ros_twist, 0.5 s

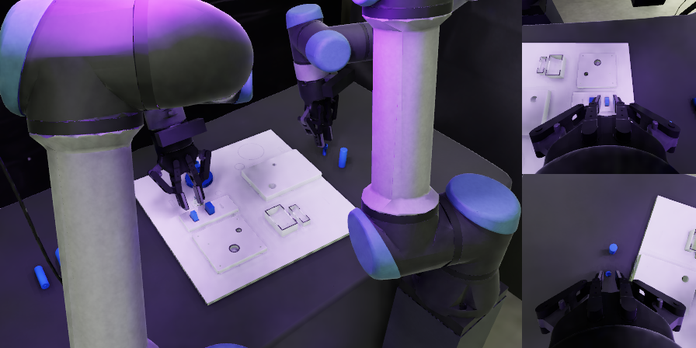R 444 -348 54, -25 -6 -97, -21 98 0, 25. L 452 17 69, -47 6 -88, 12 99 0, 26. Camera -272 427 835, 59 -48 -65, -63 -77 0

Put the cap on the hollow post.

right_twist: {linear: {x: 0.000, y: 0.000, z: 0.000}, angular: {x: 0.00, y: 0.00, z: 0.00}}
right_gripper: {position: 0.025}
left_twist: {linear: {x: 0.142, y: 0.252, z: -0.028}, angular: {x: 0.00, y: 0.00, z: 0.00}}
left_gripper: {position: 0.026}
